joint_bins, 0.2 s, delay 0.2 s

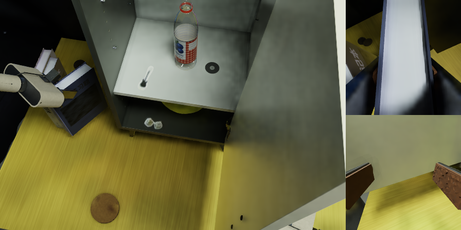R joints -59 28 -91 15 -51 33, 292 -204 192, 26 96 -6, 95 -27 -18, 84. L joints 20 17 -116 -67 41 -16, 521 380 275, 48 -32 -82, -55 -83 0, 36. Camera 71 -28 1107, 45 8 -89, 18 -98 0

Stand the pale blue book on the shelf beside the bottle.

128 128 128 128 128 128 255 101 133 127 117 149 111 0
